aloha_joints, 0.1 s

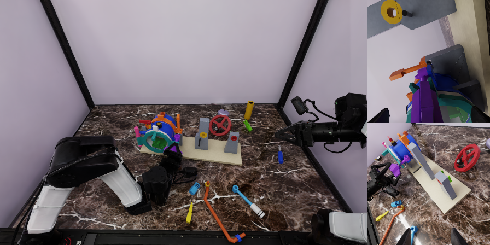R joints -13 66 54 -55 -59 -37, 262 -327 217, 45 76 -47, 67 -63 -39, 42. L joints -70 127 47 80 -61 110, 289 42 90, 99 -15 -2, 3 33 -94, 90. Camera -173 -25 634, 76 3 -65, 2 -100 -2
[-1.222, 2.221, 0.819, 1.393, -1.067, 1.915, 0.95, -0.220, 1.144, 0.945, -0.957, -1.025, -0.649, 0.44]

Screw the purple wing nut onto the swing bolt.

[-1.234, 2.215, 0.812, 1.402, -1.067, 1.736, 0.95, -0.220, 1.144, 0.945, -0.957, -1.025, -0.649, 0.44]
